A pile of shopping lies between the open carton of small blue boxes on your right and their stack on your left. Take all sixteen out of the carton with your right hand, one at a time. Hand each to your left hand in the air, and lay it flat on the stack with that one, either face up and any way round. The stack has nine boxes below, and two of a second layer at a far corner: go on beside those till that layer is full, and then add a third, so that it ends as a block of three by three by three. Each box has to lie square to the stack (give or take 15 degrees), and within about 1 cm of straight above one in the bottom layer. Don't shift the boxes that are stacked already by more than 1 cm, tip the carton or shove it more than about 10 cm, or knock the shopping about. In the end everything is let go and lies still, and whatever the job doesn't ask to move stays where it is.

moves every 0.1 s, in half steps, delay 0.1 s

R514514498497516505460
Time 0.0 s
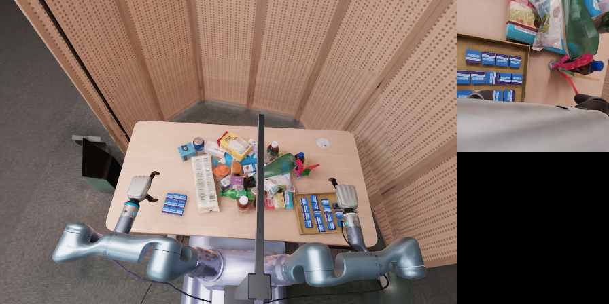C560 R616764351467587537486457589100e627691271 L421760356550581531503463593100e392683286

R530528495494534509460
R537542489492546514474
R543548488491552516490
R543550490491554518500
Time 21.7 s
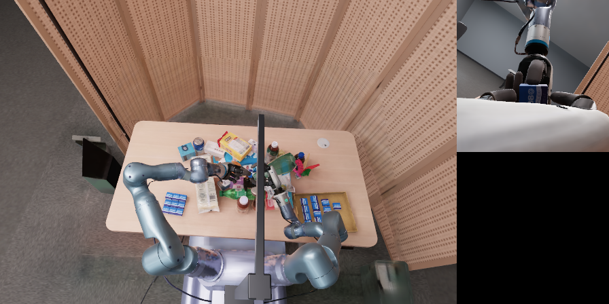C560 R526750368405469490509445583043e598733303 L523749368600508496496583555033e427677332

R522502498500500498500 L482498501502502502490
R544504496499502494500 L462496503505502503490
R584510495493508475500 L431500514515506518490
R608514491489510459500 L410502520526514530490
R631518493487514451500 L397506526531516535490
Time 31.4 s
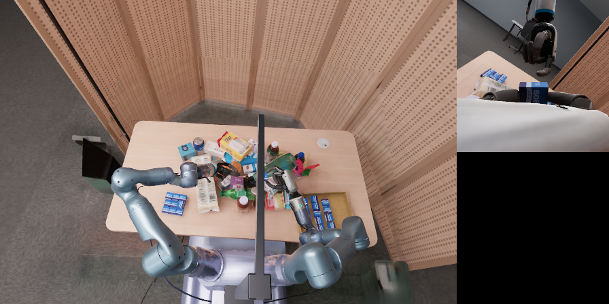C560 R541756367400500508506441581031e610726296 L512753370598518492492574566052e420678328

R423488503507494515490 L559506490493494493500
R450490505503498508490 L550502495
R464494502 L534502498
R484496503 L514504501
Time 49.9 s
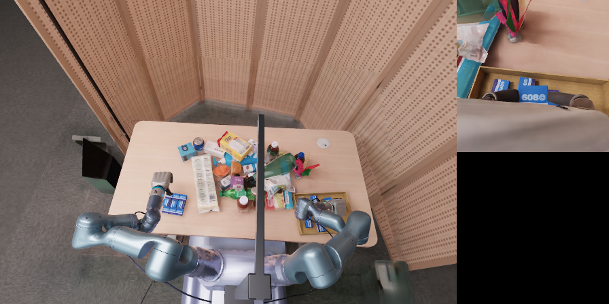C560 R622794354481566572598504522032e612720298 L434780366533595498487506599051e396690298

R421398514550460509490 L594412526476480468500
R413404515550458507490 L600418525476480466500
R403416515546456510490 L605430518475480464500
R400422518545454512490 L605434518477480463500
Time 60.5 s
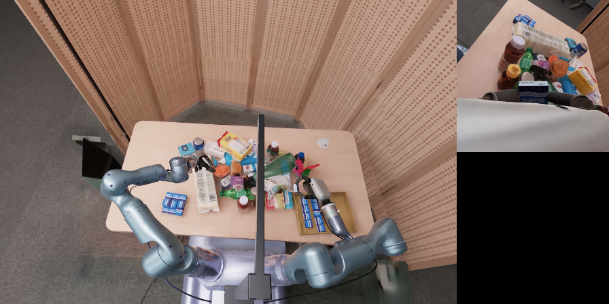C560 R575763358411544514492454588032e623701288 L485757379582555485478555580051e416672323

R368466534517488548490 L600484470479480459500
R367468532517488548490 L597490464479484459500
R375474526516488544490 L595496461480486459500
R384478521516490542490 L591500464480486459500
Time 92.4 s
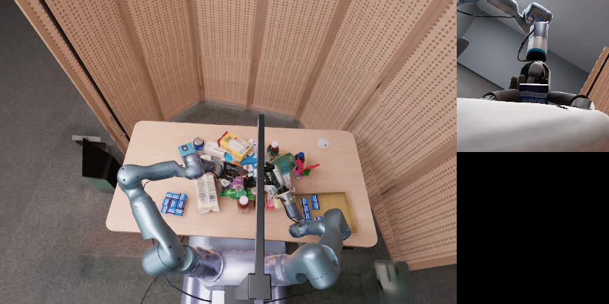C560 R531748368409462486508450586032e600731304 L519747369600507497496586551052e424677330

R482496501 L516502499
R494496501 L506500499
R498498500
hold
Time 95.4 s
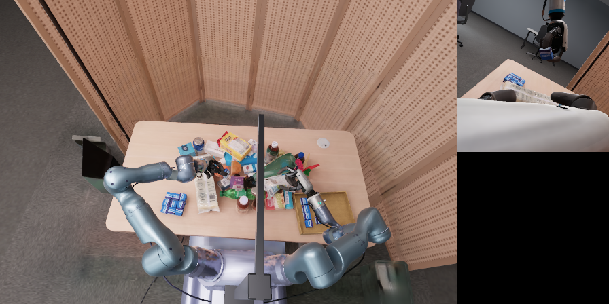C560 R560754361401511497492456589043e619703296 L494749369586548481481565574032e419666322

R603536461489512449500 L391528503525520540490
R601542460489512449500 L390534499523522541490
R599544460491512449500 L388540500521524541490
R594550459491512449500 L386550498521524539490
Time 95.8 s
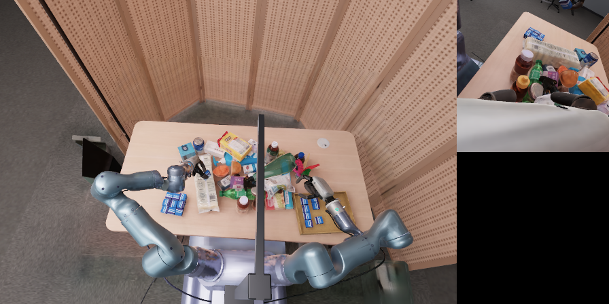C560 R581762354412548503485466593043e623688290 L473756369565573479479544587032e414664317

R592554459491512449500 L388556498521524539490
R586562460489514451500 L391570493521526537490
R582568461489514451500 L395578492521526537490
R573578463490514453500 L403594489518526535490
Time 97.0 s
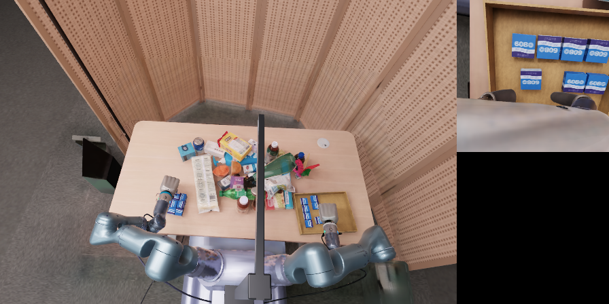C560 R617809337498600500489500599043e622712284 L430805368501600499516501599032e399709301

R498506498 L495510497
L494502499
L494500501
L494500499
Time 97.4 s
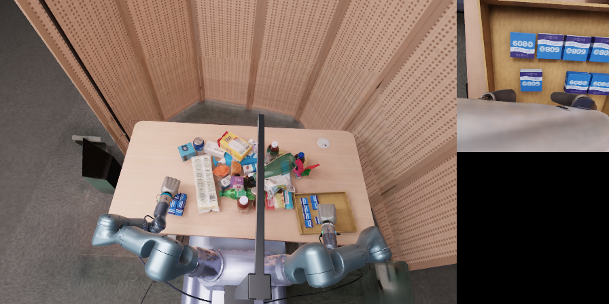C560 R617811337500600500490500599043e621716284 L430807368500600500517500598032e400712301

L494500499
L496500501
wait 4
R500518500 L498512500
R500534500 L498524500
R497550496 L503536495
R498554498 L505544495
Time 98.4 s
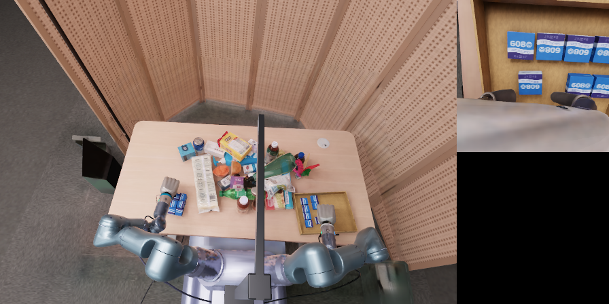C560 R618815337500600500490500600043e619719284 L429810369500600500517500599032e401714301

R495542497 L505534495
R495526497 L507522495
R500514498 L508512497
R500510498 L509508494
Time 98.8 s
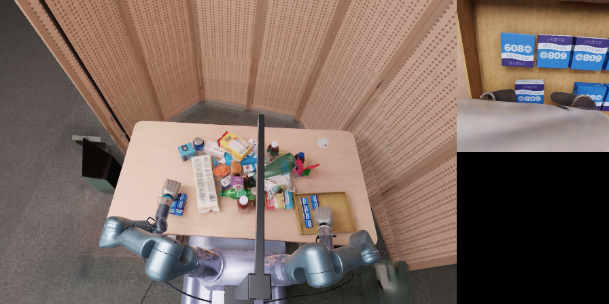C560 R618822337499600500490500600043e616725283 L430815368500600500517500599032e403718301

R500506498 L508504497
R497504496 L504504497
L504502497
L504502497
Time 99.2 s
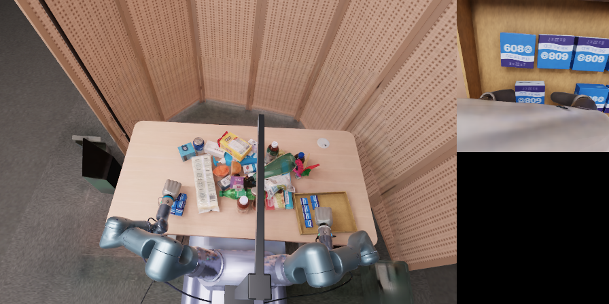C560 R617823337499600500490500600043e616726283 L430816368500600500517500599032e403719301

L504502497
L504502497
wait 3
R500500500500500500465 L502500500500500500532
R500500500500500500465 L502498500500500500532
R500500500500500500486 L500478500500498498517
R500500500500500500486 L500460500499496496505
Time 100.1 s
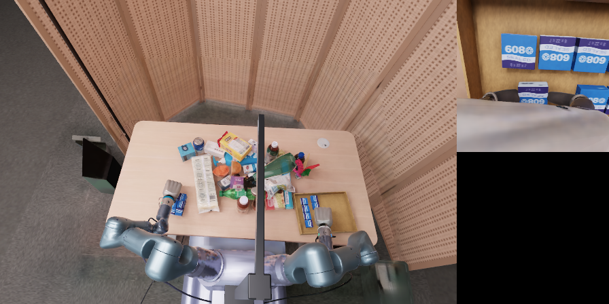C560 R617823337499600500490500600032e616726283 L431815367501600499517501599050e403718301

R500478500500500500486 L503424506494488489500
R498458502 L509400505489480482500
R495420509507496519490 L522382510488476476500
R488392512515492536490 L532378507485476474500
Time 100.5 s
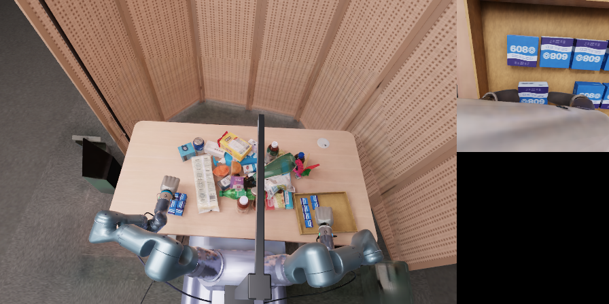C560 R616817337495600500490499599032e619720283 L433800367512599493506506600051e399704303

R483380517515488540490 L550380509485476472500
R463382521514486544490 L563386509484476468500
R446388530516486542490 L579398508484476466500
R435396534516486544490 L587406509484476466500
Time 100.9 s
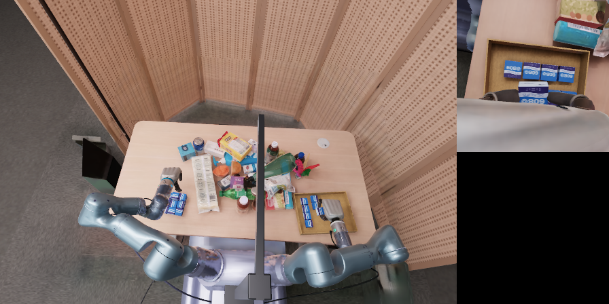C560 R610793341463592509486484598032e625701282 L445777368536592486490519598051e402682309

R422406540516486546490 L599420507483478462500
R416412543518486544490 L603430506483478462500
R402424546516486546490 L603444506481478463500
R399432546516486546490 L605450508481480461500
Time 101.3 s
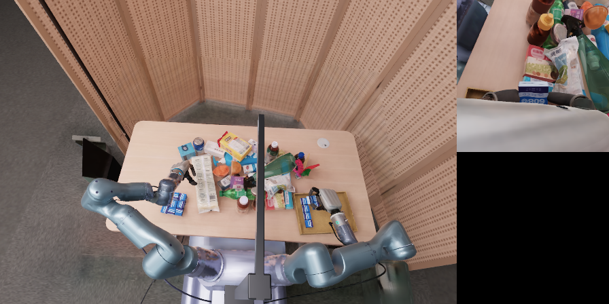C560 R593775348433573514486468594032e625694284 L464763368562576483481536591051e409668314

R390442546517488548490 L605460506481480461500
R388448544517488548490 L605466506481480461500
R384456543517488548490 L604476502479480459500
R381460541519488547490 L604482500479480459500
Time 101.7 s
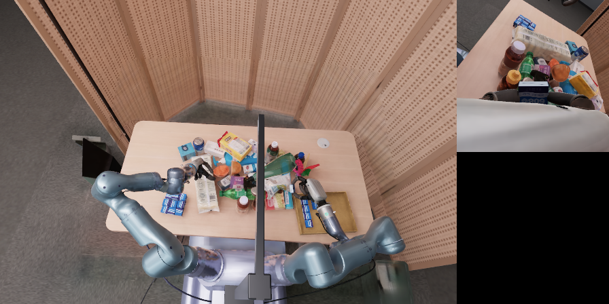C560 R571763357411543514492454588032e622702289 L485755369583553484480555581051e415666319

R377466538517488548490 L599488499479482461500
R376468534517488548490 L599492499479484461500
R385474527516488544490 L595496497477484459500
R392480521513488540490 L595498495477484459500
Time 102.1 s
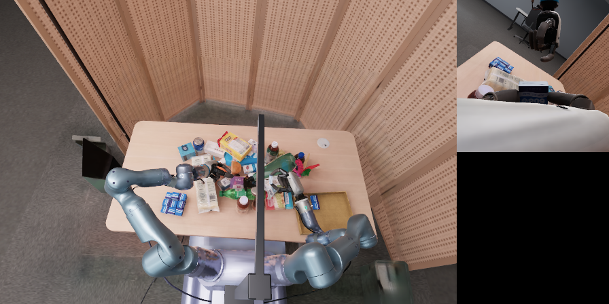C560 R546757365401509509503443582032e613720296 L505753369597525491488572569051e419673325

R411484516509492529490 L581502496486490476500
R424486509507496517490 L566504496497498494500
R450490507504498509490 L548500498
R466492504 L536500498
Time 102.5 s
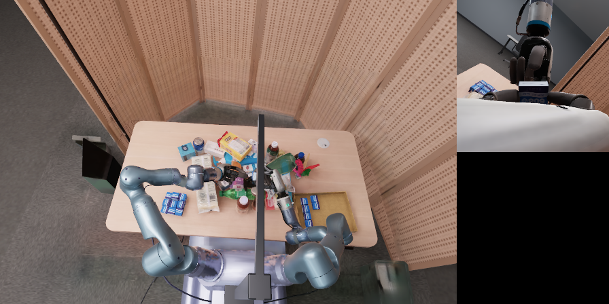C560 R529754367401490504509439579032e601733300 L520753368599510496494578562051e424681331

R485496505 L516502501
R492496501 L506500501
hold
hold
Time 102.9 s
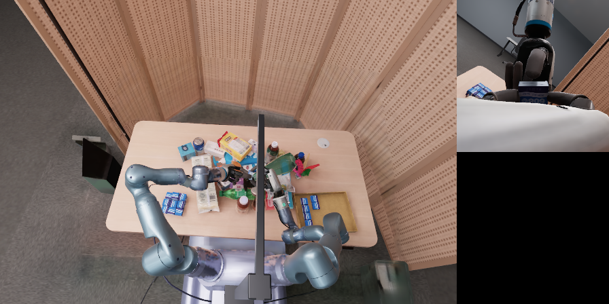C560 R526754368401489504510439579032e599734301 L523754368599511496494578562051e427682333

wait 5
L502500500500500500460
L504500499500500500460
L502500500500500500483
L500500502500500500485
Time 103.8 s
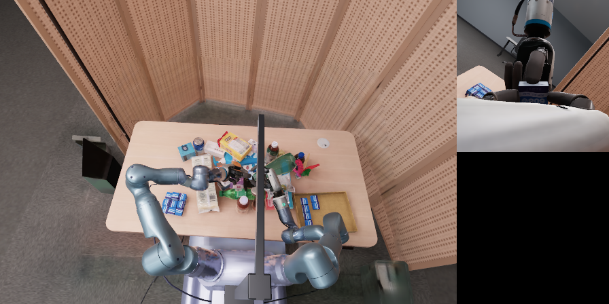C560 R526754368401490504510439579032e599734302 L524754368599511496494578562032e427682333

L500500500500500500485
L500500500500500500485
R500498498500500500524
R500498498500500500524
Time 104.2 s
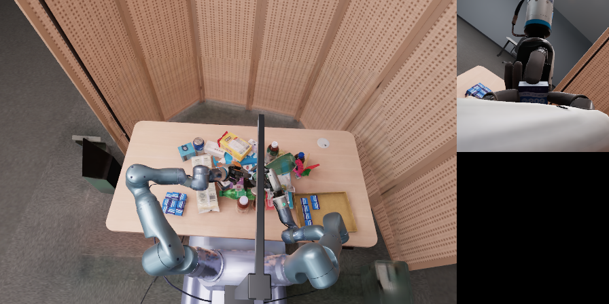C560 R526754368401489504510439579032e599734302 L524754368599511496494578562032e427682333

R500500498500500500512
R503506504500502498505
R503504504
hold
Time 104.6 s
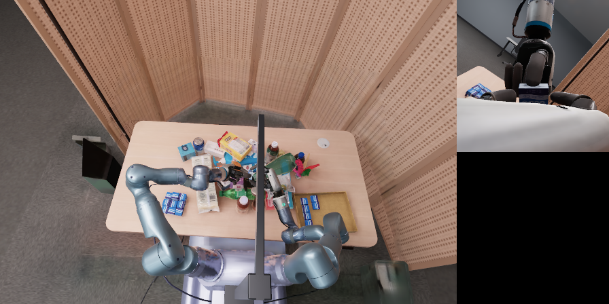C560 R526754368401489504510439578043e599734301 L524753368599511496494578562032e427682333

hold
R522504500498504498500 L476498502503502504490
R542506499496506499500 L454496502503504508490
R579510498481522495500 L418498504512510524490
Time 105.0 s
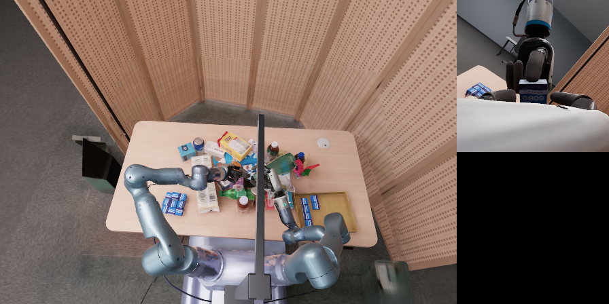C560 R528754368401490506511439579043e601733300 L521753368599513494494577563032e426680332

R603514496468536493500 L395498504523518539490
R619518495464542492500 L381500507526518544490
R619522495462544491500 L379504505526520544490
R621524497462546493500 L377510504526522544490
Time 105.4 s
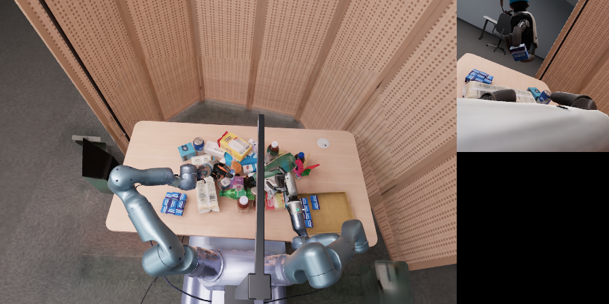C560 R549757367405500532528456585043e612726292 L500754369591540486484563576032e420670325

R622526499462546493500 L375514504524520544490
R620532499462546493500 L370522503524520544490
R617534497462548493500 L368528501524522544490
R615542496462548493500 L365538497522524545490
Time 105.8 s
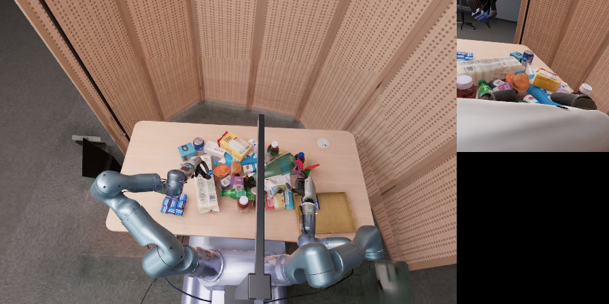C560 R574763367421519558554477581043e618720286 L475757370570569482481542589032e414664317

R611546497462546493500 L365544497522526545490
R603556498462546493500 L367558497520526543490
R600562501464546492500 L369568495520524541490
R589576498464546492500 L379582493517524538490
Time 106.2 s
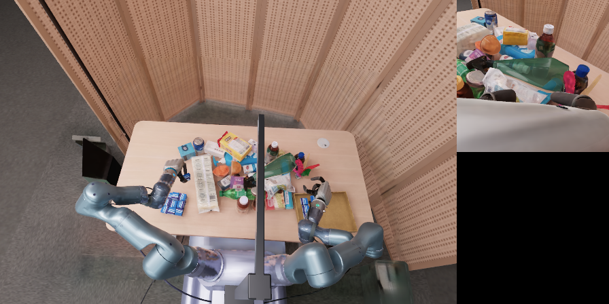C560 R597774366446543573578492562043e617719290 L448767371541590485489521597032e405670310

R579584500462546493500 L385592492516524536490
R559596500462544494500 L405610490516526532490
R547602500464544494500 L421624490515526530490
R524600500466540494500 L451620488512522524490
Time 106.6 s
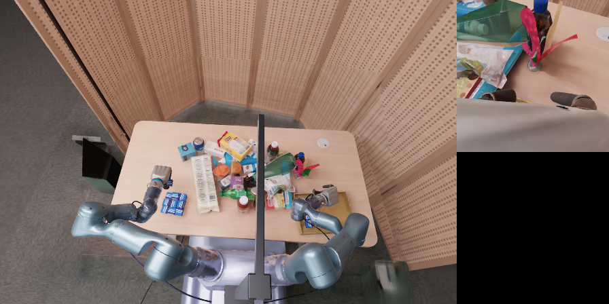C560 R614793366475566571594499534043e608725300 L426786371514599494505506600032e397688302

R509590503471534495500 L474608488510520521490
R496566503484520499500 L493578493506514513490
R492544501492510499500 L497556494503508508490
R496522501496504499500 L500526498
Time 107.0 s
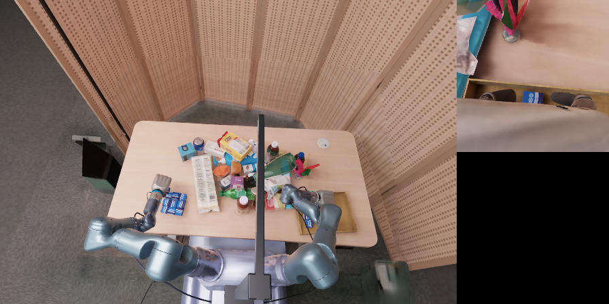C560 R617808366491577563599500514043e592732310 L420804370501600499516501599032e397707297

R494506503 L499510496
hold
hold
hold
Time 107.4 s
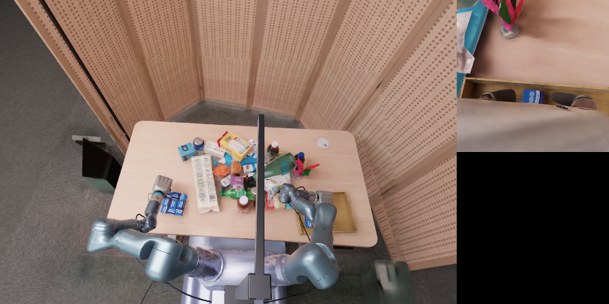C560 R617811366492579561599500512043e588733311 L420807370500600500517500598032e398710297

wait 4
R498516500 L498512500
R498532500 L498524500
R494550501 L502534498
R496554501 L504540497
R496542501 L506532497
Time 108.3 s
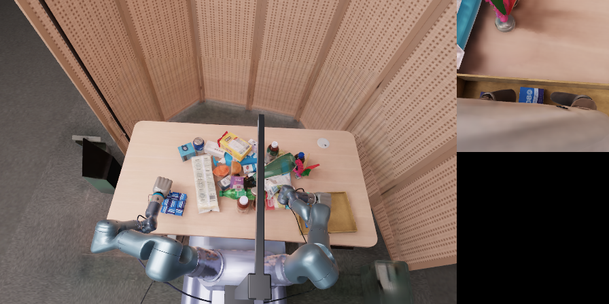C560 R618818366493579561599500512043e583736311 L419812370499600501517500599032e399714297

R498526502 L506522497
R503514504 L506510499
R500510502 L508506499
R498506500 L506502499
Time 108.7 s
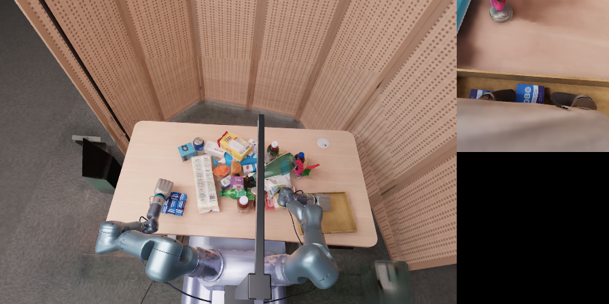C560 R618822366493579561599500512043e578738311 L420816369499600500517500598032e400717297

R496502499
hold
hold
hold
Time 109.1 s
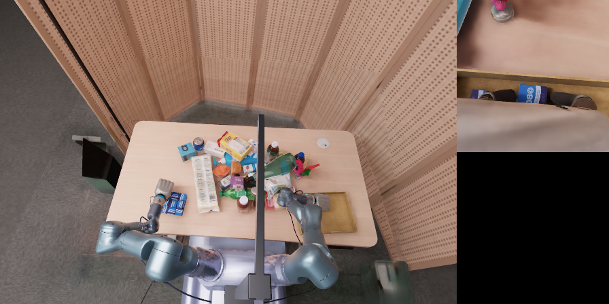C560 R617823366492579561599500513043e578738311 L421816369499600500517500598032e401718297

hold
R502500500500500500465 L502498502500500498532
R502500500500500500465 L500498502500500498532
R500500500500500500485 L502478502498498500517
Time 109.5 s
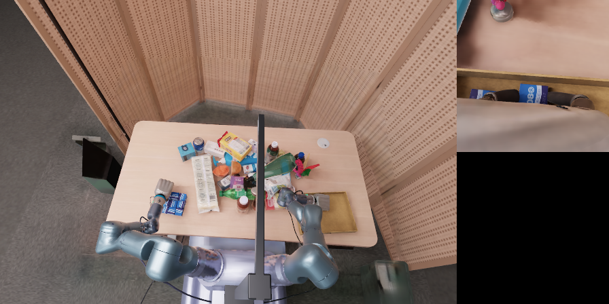C560 R618823366492579561599500512032e578738311 L421816369500600500517500599043e400717297

R500500500500500500485 L502458502498496498505
R498478500500500500485 L511420504493486493500
R498456500 L511396504486478492500
R502428500516496501490 L532378509485472484500
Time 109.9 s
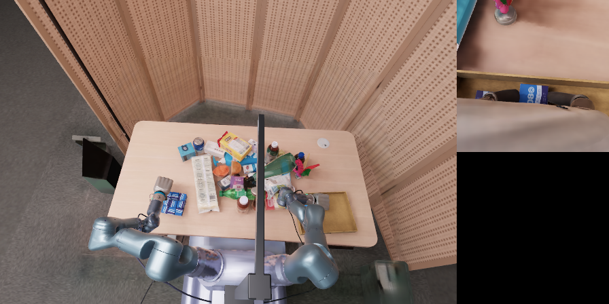C560 R617820366491579561599501513032e582736310 L422805369502600495511505599051e398707299

R497414496531490505490e609464464 L540376505483470485500
R494400489544482506490e610462446 L558378506482470481500
R484392491552476507490 L568382508484470478500
R468394493552470507490 L581392508483470475500
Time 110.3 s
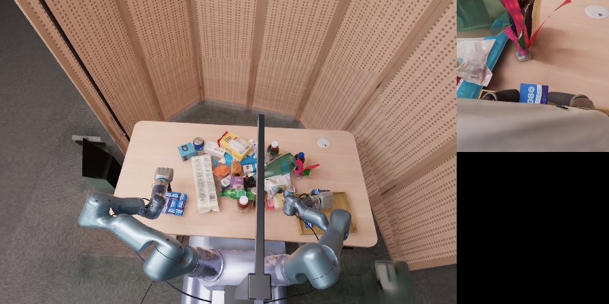C560 R613801367480558579597501523032e602730302 L432782369517597483490519598051e402682310

R459394497552466507490 L591400508483468473500
R445398498550464507490 L601408507484470468500
R437404497548460506490 L607416507484470464500
R423410499546456508490 L605428508483470462500
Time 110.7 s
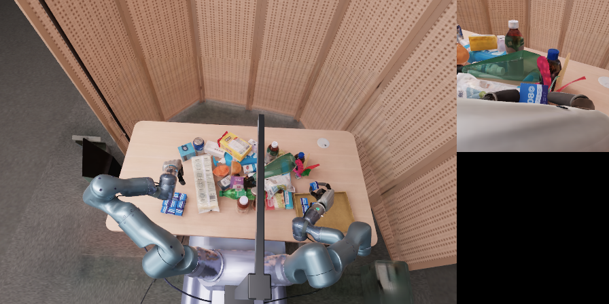C560 R603779366456523587589494546032e614725290 L450763368542588477474536589051e413663315

R416416499544454508490 L607434509483472462500
R407424500540452509490 L605446506481472461500
R403430501538450509490 L605452506483472460500
R399438502537448512490 L602462502481474461500
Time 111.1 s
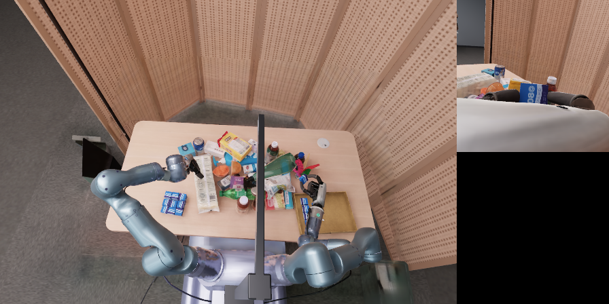C560 R585761367429491570570482569032e618722285 L472751369568569477469556577051e419658317

R397444502535446512490e499498508 L600466501479476459500
R391452503533444514490e492504522 L596472501479476459500
R391456503529446517490 L596476501479476459500
R387464502528446519490 L593480500479478459500
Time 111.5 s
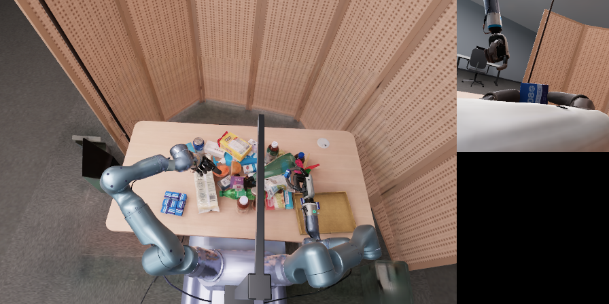C560 R564750367412467534543469585032e616722288 L491745369588544483475575562051e421661321

R387468502526446522490 L591484500478480457500
R389476501523446524490 L587490501476480458500
R391478503523448528490 L585492499476480458500
R405486503518462521490 L577496499485488474500
